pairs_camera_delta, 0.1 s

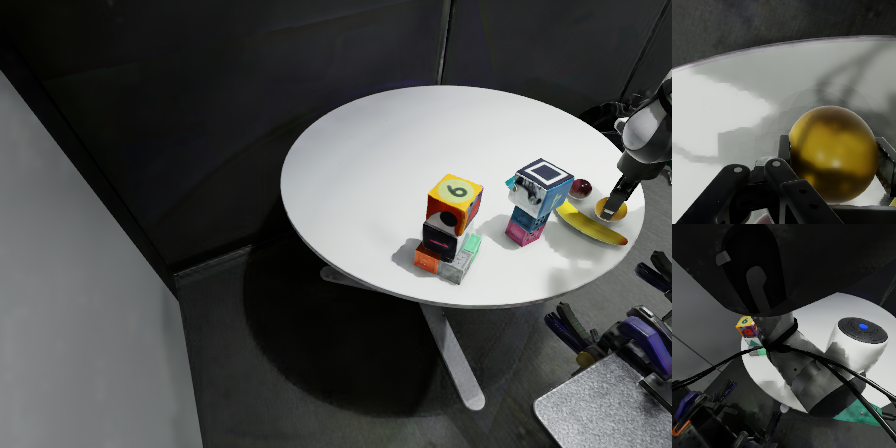R 652 -35 837, 9 69 71, -72 54 -44, 54. Camera 660, -9 -69 -71

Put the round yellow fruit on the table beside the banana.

position x=+1 y=+2 z=+2 rotation rx=+0.1 ry=-0.3 rz=+0.2 grip=-40
